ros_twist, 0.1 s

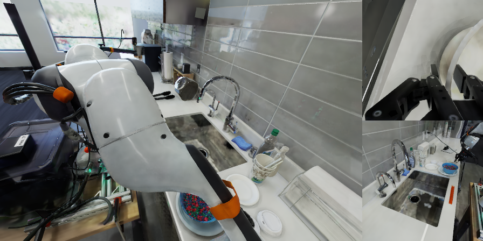R 295 -620 31, 41 20 -89, 80 38 46, 28. Camera 123 -609 634, 33 75 -57, 93 -36 7

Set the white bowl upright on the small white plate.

twist: {linear: {x: 0.009, y: -0.010, z: -0.011}, angular: {x: 0.00, y: -0.03, z: 0.00}}
gripper: {position: 0.026}
